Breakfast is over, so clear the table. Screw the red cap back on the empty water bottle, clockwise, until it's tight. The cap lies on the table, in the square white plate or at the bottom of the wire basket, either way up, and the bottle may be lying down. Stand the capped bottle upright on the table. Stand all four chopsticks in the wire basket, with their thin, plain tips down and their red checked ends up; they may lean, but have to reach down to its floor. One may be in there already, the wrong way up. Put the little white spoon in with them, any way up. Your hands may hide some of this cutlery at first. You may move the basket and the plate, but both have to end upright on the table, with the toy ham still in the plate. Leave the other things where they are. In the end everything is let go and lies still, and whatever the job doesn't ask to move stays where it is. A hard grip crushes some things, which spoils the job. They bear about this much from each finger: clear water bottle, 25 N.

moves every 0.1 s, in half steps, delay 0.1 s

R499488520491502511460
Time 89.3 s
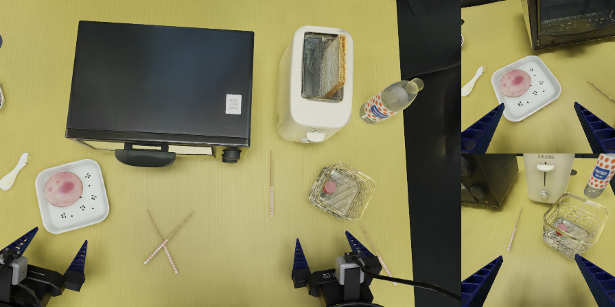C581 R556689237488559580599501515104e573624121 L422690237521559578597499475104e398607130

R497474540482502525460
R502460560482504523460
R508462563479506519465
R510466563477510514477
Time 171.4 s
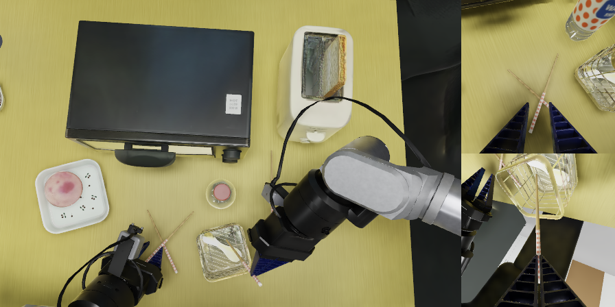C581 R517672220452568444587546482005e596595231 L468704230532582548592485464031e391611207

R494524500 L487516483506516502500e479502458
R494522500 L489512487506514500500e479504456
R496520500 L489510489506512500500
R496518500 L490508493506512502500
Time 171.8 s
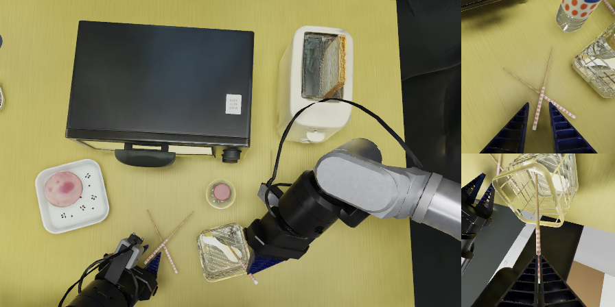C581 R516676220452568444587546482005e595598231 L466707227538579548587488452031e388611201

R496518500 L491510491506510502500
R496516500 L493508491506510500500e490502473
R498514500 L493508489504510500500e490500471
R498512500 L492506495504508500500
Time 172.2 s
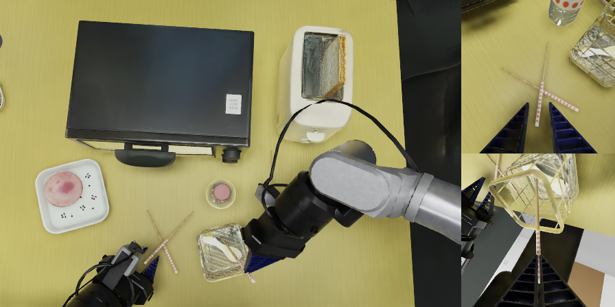C581 R515679220452568444587546482005e593600232 L465708225542577548583490444031e386611198

R498510500 L494506498
R498510500 L494506498502504502500
R498512500 L496506498504506502500
R498512500 L496508496504508500500
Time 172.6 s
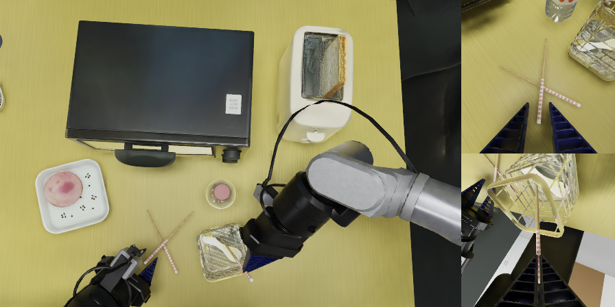C581 R514681220452568444587546482005e592601232 L465709225543576548580492441031e385610196

R498512500 L496508494502506500500
R498512500 L494508496502506502500
R498512500 L496508496504506500500e497504484
R498510500 L496508496504506500500e495504482
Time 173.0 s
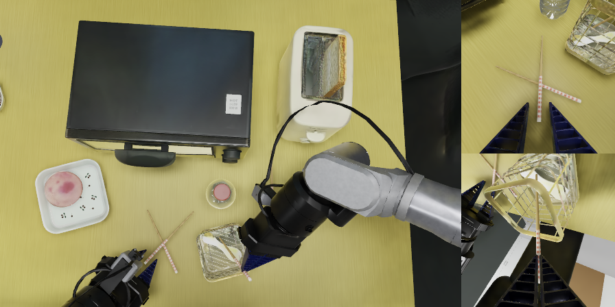C581 R514682220452568444587546482005e591602232 L464711223546575547577494436031e385611195

R498510500 L494508498502506502500
R498512500 L496506500504506502500
R498510500 L496506500504506500500
R500506500 L498504498
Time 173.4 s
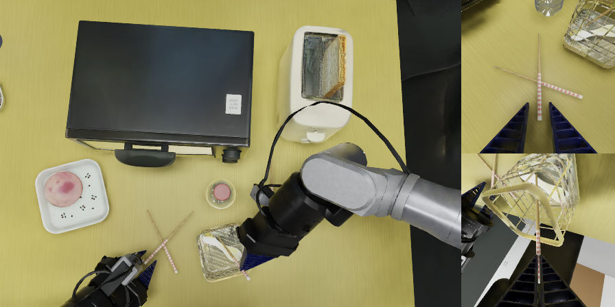C581 R513684220452568444587546482005e591603232 L464712223548574547573496432031e385611193

hold
hold
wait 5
L502504502500500500491
L502506502500500500491
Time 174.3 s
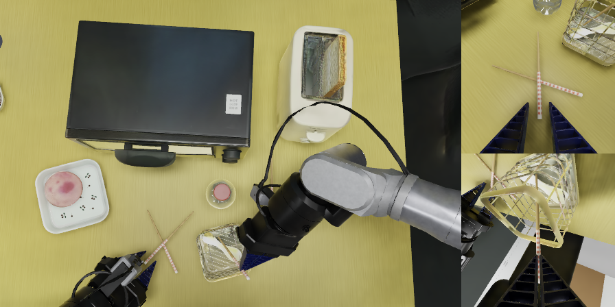C581 R513685220452568444587546482005e590604232 L464713223548574547573496432029e385611193

L504508504500500500495
L504508504
L506506504
L506506504
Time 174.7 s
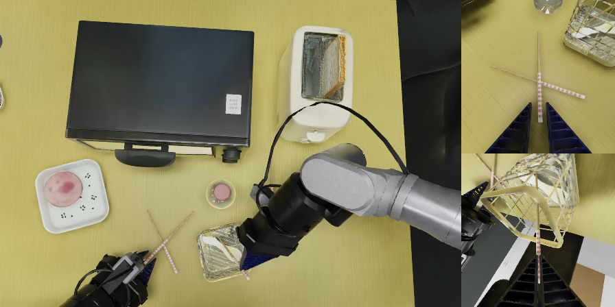C581 R513685220452568444587546482005e590604232 L464714223548574547573496432023e385613193

L506506504
L504506502
L502508502
L500508502
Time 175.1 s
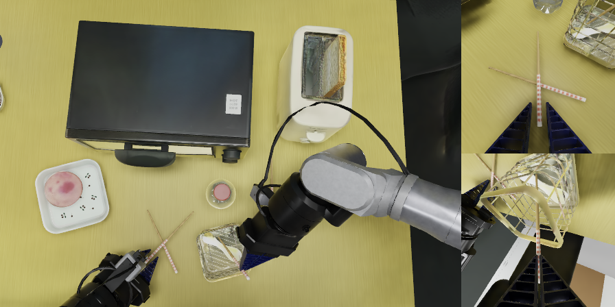C581 R513685220452568444587546482005e590604232 L465715224548574547573496432023e386614194

L500508500
L500500500
L500500500
hold
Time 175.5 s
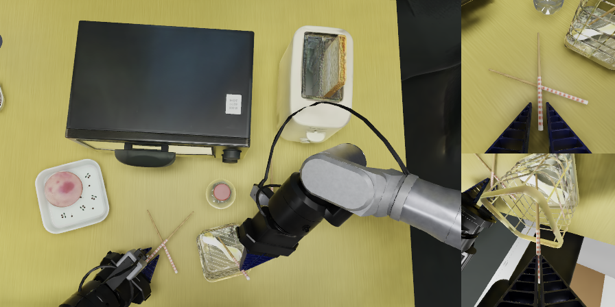C581 R513685220452568444587546482005e590604232 L465715225548574547573496432023e386614194

hold
hold
hold
R500500500500500500518 L500500498502500500477
R500500500500500500518 L500500498500500500477
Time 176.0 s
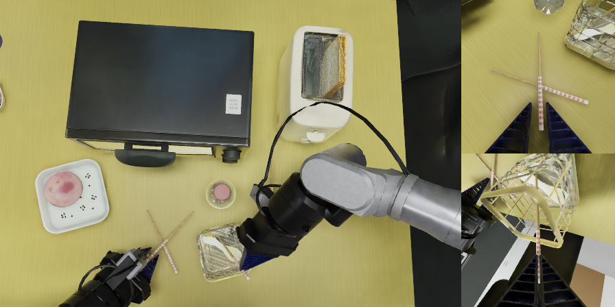C581 R513685220452568444587546482007e590604232 L465715225548574547573496432016e386614194

R500500500500500500512 L500502498500500500491
hold
hold
hold
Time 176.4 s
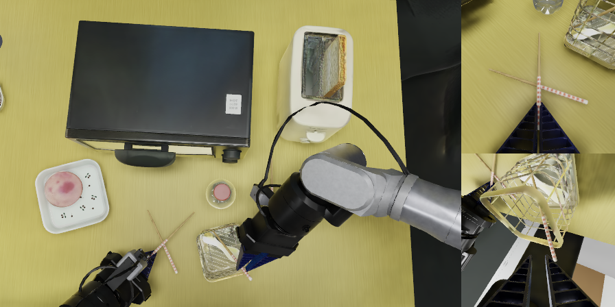C581 R513685220452568444587546482021e591604232 L466715225548574547573496432005e386614194

hold
R504490504 L500496500
R509480509502498502500 L500490502498498500496
R511472513 L502486500
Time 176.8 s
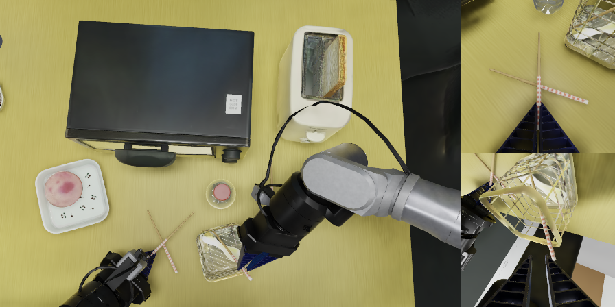C581 R514684221453568444587546482021e591603232 L465715225548574547573496432005e386614194

R509472513502496504500 L504482502
R507472513502496504500 L504484500
R505480510 L502488502500500500496
R511484511507488509500 L506486502496494500496
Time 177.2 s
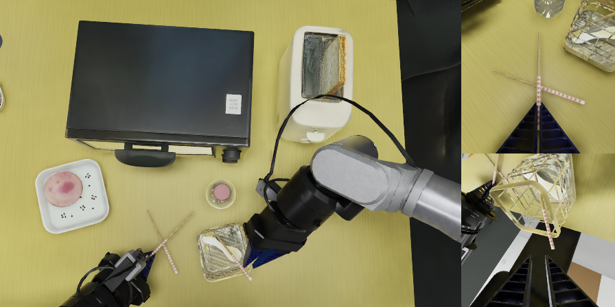C581 R516679223452568444586548484021e593601232 L465713225547575547574496432005e386612194

R517484511511478515500 L508480505492492501496
R513486515509484513500 L510480505494494500496
R513488515511482513500 L510478507494492500496
R519486513515474517500 L510476505492490501496
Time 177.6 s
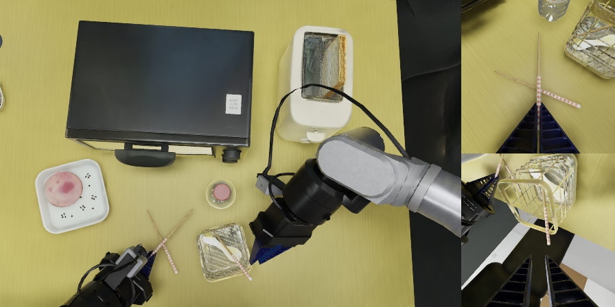C581 R519677225454567442583556499021e593599232 L466710225544577546578493437005e386611197

R519486515515472519500e493480510 L514470507492490501496
R517488517515472519500e489478511 L514472505490490501496
R519492515517470515500 L514472507490490501496
R515492513515470515500 L515470509492490499496e503498512
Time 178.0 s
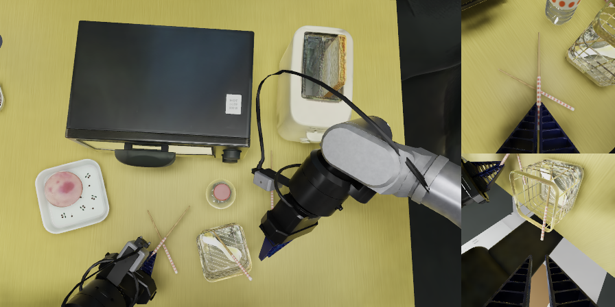C581 R523675227457568440572566522021e592597234 L467705226538582543583490445005e387609200

R511492513515470517500 L515470509492490499496e503498510
R511492515517472517500 L514472507490490499496
R509494513517470515500e487474511 L515472509492490499496
R509494513517470515500e485470513 L515472511492490501496
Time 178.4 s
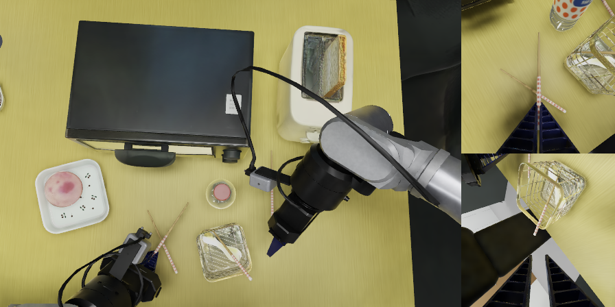C581 R527674230462570439556570545021e590596235 L469701227534585539587487453005e388608204

R511498513515470513500 L516472507492490499496
R511500511515468513500 L515468511492490499496
R507500511517468513500 L514470507490488499496
R505498512517470513500e487474509 L515468511492490499496
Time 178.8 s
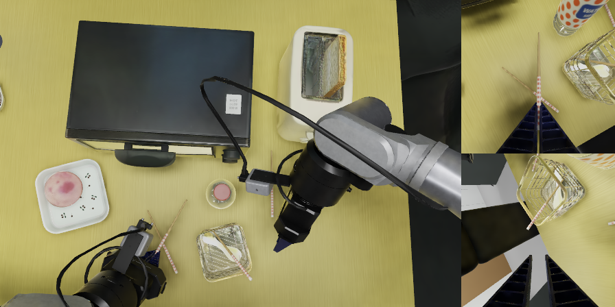C581 R529674232468573440536568564021e588592236 L471696228529589535591485462005e390607209

R505500510515468513500e485472511 L513472509492490499496
R509504511515468511500 L515470511492490499496
R505506508515468511500 L513470509490490499496
R503506510515468513500 L515468511492490499496
